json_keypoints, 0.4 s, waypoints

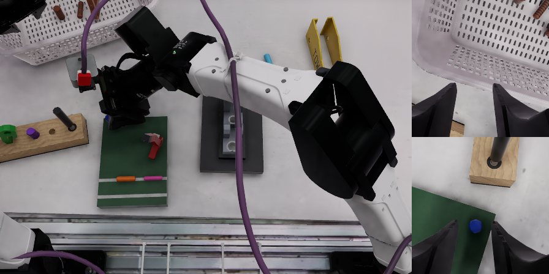R 274 207 71, -29 81 -52, 94 34 1, 34. L 427 354 169, 47 35 -81, 65 -76 4, 39. Camera -3 17 690, 36 1 -93, 1 -100 -1
{"right": {"points": [308.4, 110.1, 133.4, 248.8, 197.9, 71.3, 299.5, 216.0, 71.6]}, "left": {"points": [370.6, 311.8, 265.8, 445.9, 331.8, 169.9, 408.0, 376.3, 167.3]}}

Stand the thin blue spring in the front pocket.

{"right": {"points": [309.1, 110.0, 135.2, 249.9, 198.1, 73.2, 300.4, 216.1, 73.7]}, "left": {"points": [308.4, 293.9, 263.8, 361.5, 344.2, 164.3, 307.3, 365.4, 163.2]}}
